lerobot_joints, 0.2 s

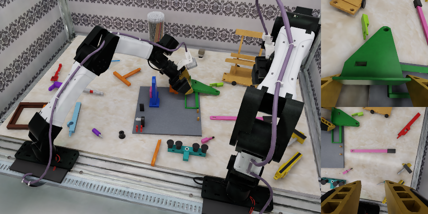R joints -15 66 77 -78 -10 -24, 234 -335 247, 41 6 -91, 18 -98 1, 34. L joints -29 144 111 -23 40 27, 439 -96 24, 2 -77 -64, -95 -21 22, 92. Camera -433 -181 755, 69 17 -70, 23 -97 -1
{"right_j1.pos": -14.9, "right_j2.pos": 65.6, "right_j3.pos": 76.6, "right_j4.pos": -77.7, "right_j5.pos": -9.7, "right_j6.pos": -23.8, "right_grip.pos": 37, "left_j1.pos": -29.3, "left_j2.pos": 144.0, "left_j3.pos": 111.0, "left_j4.pos": -22.7, "left_j5.pos": 40.3, "left_j6.pos": 27.1, "left_grip.pos": 99}

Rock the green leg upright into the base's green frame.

{"right_j1.pos": -14.9, "right_j2.pos": 65.6, "right_j3.pos": 76.6, "right_j4.pos": -77.7, "right_j5.pos": -9.7, "right_j6.pos": -23.8, "right_grip.pos": 38, "left_j1.pos": -29.7, "left_j2.pos": 145.1, "left_j3.pos": 113.5, "left_j4.pos": -22.7, "left_j5.pos": 38.9, "left_j6.pos": 26.1, "left_grip.pos": 100}
